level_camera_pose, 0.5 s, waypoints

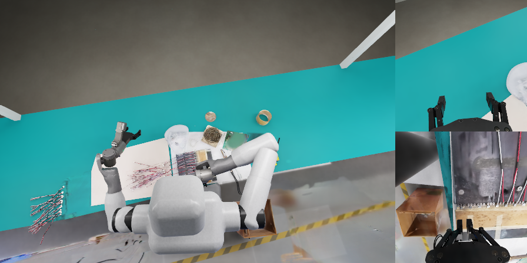R 20 1203 122, 0 100 1, -19 -1 98, 8. L -397 1084 404, 19 58 80, 97 1 -24, 72. Camera 1254, -1 94 34, 100 1 0
R505801281500600501481499598008 L401771351519558580597501476072

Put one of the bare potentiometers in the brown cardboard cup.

R504806280500600500481500598008
